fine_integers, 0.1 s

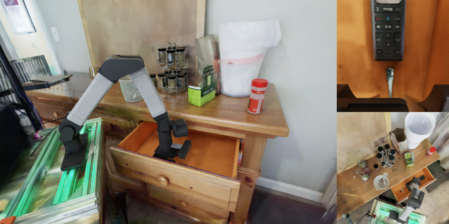R 315 -30 -221, 3 -5 -100, -68 -73 2, 52. Camera 207 -587 340, 25 85 -47, 95 -32 -7
31507,-2953,-22131,28919,-11306,671,5209

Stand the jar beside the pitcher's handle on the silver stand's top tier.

31135,-2791,-14954,28817,-11155,1051,5189
